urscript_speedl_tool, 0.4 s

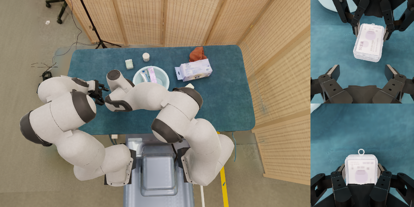R -247 1068 382, -9 100 -4, -12 -5 -99, 57. L -339 1057 396, 58 81 4, 9 -2 -100, 85. Camera 1126, -1 95 31, 100 1 0

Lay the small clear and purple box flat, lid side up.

speedl(in_tool([0.001, 0.001, 0.044, 0.02, 0.02, 0.00]), a=5) # right
rq_move(205) # right
speedl(in_tool([0.002, 0.001, 0.003, 0.00, 0.00, 0.00]), a=5) # left
rq_move(1) # left
